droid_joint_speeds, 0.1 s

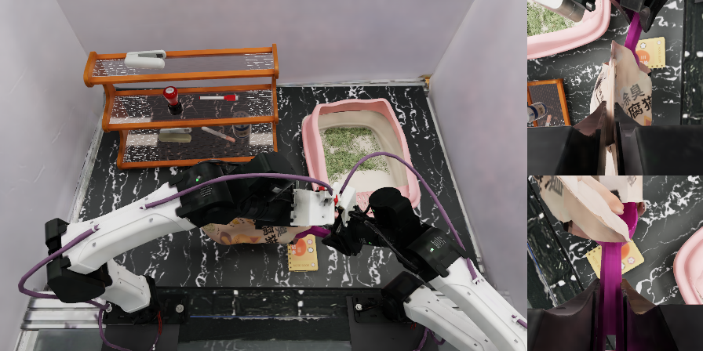R joints 37 35 36 -39 -23 -9, 133 -132 160, 35 74 -58, 87 -49 -9, 20. L joints -70 86 97 -60 0 31, 141 -30 280, 24 -63 -74, -94 5 -35, 6. Camera -166 10 934, 51 1 -86, 0 -100 -1

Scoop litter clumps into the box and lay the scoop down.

[-0.23, -0.06, -0.16, 0.15, -0.26, -0.06, 1.00, 0.01, 0.00, 0.01, -0.01, 0.00, 0.02, 1.00]
